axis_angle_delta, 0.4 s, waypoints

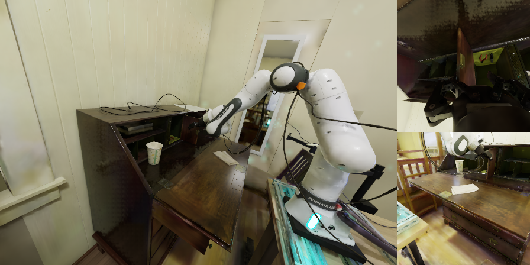R 713 -287 140, 72 -31 -62, 40 92 0, 88. Camera 354 587 435, 31 -89 -32, -91 -38 17

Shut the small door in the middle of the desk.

position: -0.1 8.6 0.7; rotation: -0.03 0.02 1.00 8.2; gripper: 8.8
